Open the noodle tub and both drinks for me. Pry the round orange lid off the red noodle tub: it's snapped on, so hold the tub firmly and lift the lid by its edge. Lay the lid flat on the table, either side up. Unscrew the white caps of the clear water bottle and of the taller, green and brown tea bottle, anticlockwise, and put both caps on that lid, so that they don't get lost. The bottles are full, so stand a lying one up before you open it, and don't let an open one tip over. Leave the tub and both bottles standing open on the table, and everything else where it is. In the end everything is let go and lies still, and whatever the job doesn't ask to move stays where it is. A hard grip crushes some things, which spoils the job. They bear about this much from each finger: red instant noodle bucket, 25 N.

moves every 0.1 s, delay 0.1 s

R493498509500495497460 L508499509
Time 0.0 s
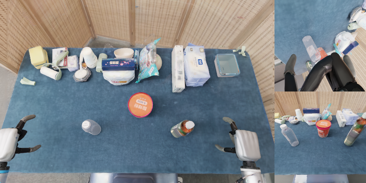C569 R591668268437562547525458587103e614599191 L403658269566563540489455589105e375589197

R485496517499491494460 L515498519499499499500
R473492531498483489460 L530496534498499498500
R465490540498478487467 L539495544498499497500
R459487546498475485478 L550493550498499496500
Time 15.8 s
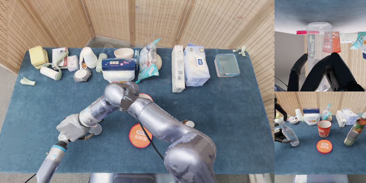C569 R450658277522597514419526448030e528580249 L449688277598517514486500599051e384616211

R498499500
hold
hold
hold
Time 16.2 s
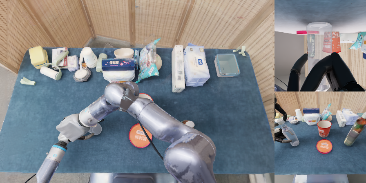C569 R449658277522597514419526448030e530579249 L449688277598517514486500599051e384616211

hold
R511497496499504501490
R523495492499508502490
R543502494499515503490
R555511495499521503490
R562525498499524502490 L500500501500500500536
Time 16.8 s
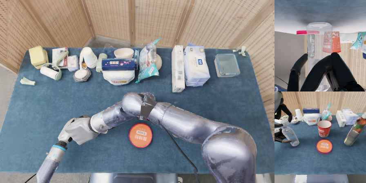C569 R461658273520597510411522459030e545573251 L449688277598517514486500599051e384616211

R560532502500524502490 L500500501500500500536
R561538503500524502490 L499500500500500500528
R559539504500523502490 L499499500500500500507
R557541504499522501490 L486499498
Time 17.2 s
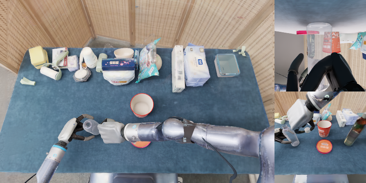C569 R485671273519598503402519490030e571579249 L449688277598517514486500599074e384615211

R555543503499522501490 L474499496
R544543502500518501490 L466502495
R533541502500513502490 L468501495
R517533501500507501490 L481501497
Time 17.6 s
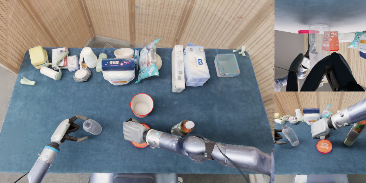C569 R504688274518598498403518516030e588598241 L440688276598516514486501599075e382612210

R509527502499504500490 L493501499
R501521500
R502519500
R500510499500500500521
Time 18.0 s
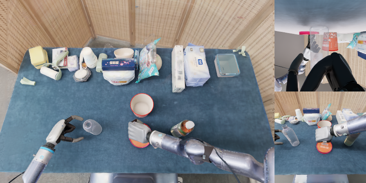C569 R508699275517598496404518521030e591609236 L436688275598517514486500599075e381611210

R500502499500500500521
R500499500501500500517
R501499500501500500506
hold
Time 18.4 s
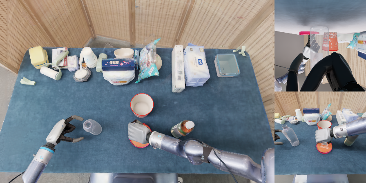C569 R508700275517598496404517521038e590611235 L436688275598517514486500599075e381611210

hold
hold
hold
R500488500 L497488502503504503477
R500475500 L495476505506508505477
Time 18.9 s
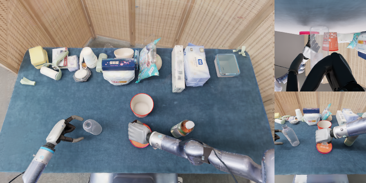C569 R508699274517599497404517521039e591609235 L436687275598517513487500599073e381609210

R505460496499502503540 L495456510511514509489
R511452491498505505540 L497443510514520513500
R529461477496515514525 L510436507517525516500
R543473463494524522509 L521438503518527517500
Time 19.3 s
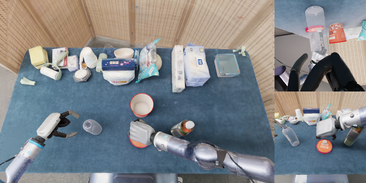C569 R511684271510599494404511526075e597601229 L436670278595530494511483598056e379595215

R554489456492529526505 L541447498518529516500
R553493456492530529500e508538336 L551457496519529517500
R558499460490532530500e477526346 L562468495518528515500
R563501463489533531500e458513371 L565475497518527514500
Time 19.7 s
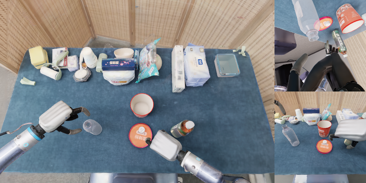C569 R528679256473595487419485557079e609612185 L453651276577556471553467578056e383577223

R565503474488532530500e459504417 L568481497517526513500
R559502486488529529500 L569483497517526513500
R552500499488526529500 L570486497517525513500
R551502506487525528500 L570486498517525513500
